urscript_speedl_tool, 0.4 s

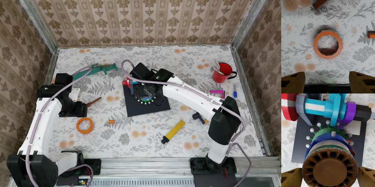R 12 785 467, -11 89 44, 95 -4 32, 64. L -304 800 361, -1 99 14, 100 1 0, 51. Camera 965, -2 87 50, 100 2 0

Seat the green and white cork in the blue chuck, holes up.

speedl(in_tool([-0.007, 0.000, 0.024, 0.00, -0.02, -0.01]), a=5) # right
rq_move(85) # right
speedl(in_tool([0.000, 0.000, 0.000, 0.00, 0.00, 0.00]), a=5) # left
rq_move(116) # left
